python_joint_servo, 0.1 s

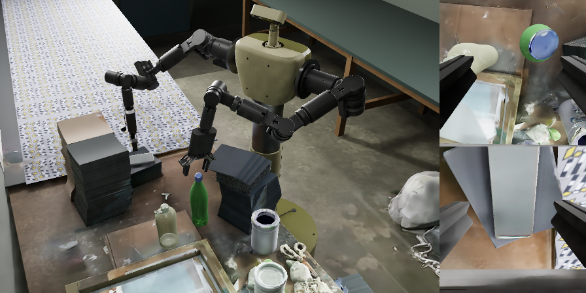R joints -47 54 73 -88 45 121 47, 448 -442 176, 0 0 -100, -53 -85 0, 76. L joints -157 -110 148 -59 -46 97 43, 513 29 295, 12 -17 -98, -94 28 -17, 75. Camera 1502 1047 1385, -61 -55 -56, -67 74 0
right.servo_j([-0.822, 0.945, 1.274, -1.541, 0.788, 2.107, 0.819])
right.gripper.move(0.076)
left.servo_j([-2.738, -1.917, 2.579, -1.034, -0.809, 1.701, 0.745])
left.gripper.move(0.075)

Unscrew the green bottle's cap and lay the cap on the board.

right.servo_j([-0.833, 0.943, 1.275, -1.550, 0.788, 2.103, 0.827])
right.gripper.move(0.078)
left.servo_j([-2.743, -1.923, 2.588, -1.035, -0.817, 1.715, 0.775])
left.gripper.move(0.078)
